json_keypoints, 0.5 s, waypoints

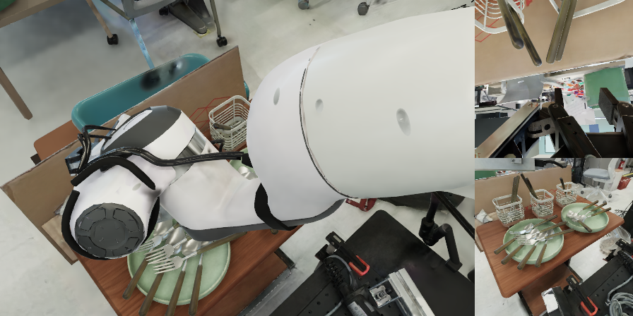R 702 160 238, 76 -27 -60, 36 93 4, 43. Camera 236 252 822, 42 -35 -84, -64 -77 0
{"arm": {"points": [611.5, 191.5, 309.7, 691.1, 130.1, 236.8, 713.8, 189.2, 239.5]}}

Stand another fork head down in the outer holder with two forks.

{"arm": {"points": [574.0, 170.2, 339.8, 606.6, 98.4, 243.8, 649.3, 146.9, 243.8]}}
